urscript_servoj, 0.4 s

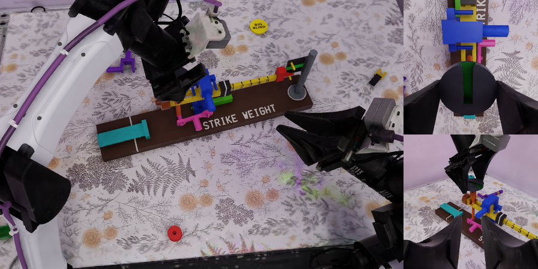R joints 15 28 17 30 -37 11, 210 -137 280, 58 77 25, 80 -60 0, 26. L joints -32 115 121 -74 21 43, 353 43 206, 12 -49 -86, -98 -20 -2, 64. Camera -47 19 813, 42 -2 -91, -7 -100 -1
servoj([0.2684, 0.4961, 0.2900, 0.5168, -0.6384, 0.1968]) # right
rq_move(179) # right
servoj([-0.5663, 2.0108, 2.1123, -1.2924, 0.3598, 0.7474]) # left
rq_move(67) # left

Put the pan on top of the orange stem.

servoj([-0.5704, 2.0063, 2.0665, -1.2560, 0.3519, 0.7464]) # left
rq_move(186) # left
